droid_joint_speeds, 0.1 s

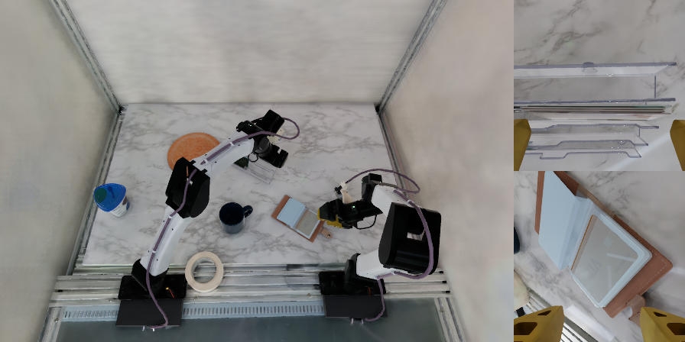R joints -12 84 37 -51 -41 -12, 198 -239 55, 6 65 -75, -7 -75 -66, 49. L joints -40 137 125 -53 -3 -7, 435 -58 94, 35 -23 -91, -54 -84 1, 93. Camera -160 16 970, 51 -3 -86, -2 -100 2

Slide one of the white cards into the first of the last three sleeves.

[0.00, 0.00, 0.00, 0.00, 0.00, 0.00, 0.46, 0.00, -0.02, -0.03, 0.01, 0.00, 0.00, 0.00]
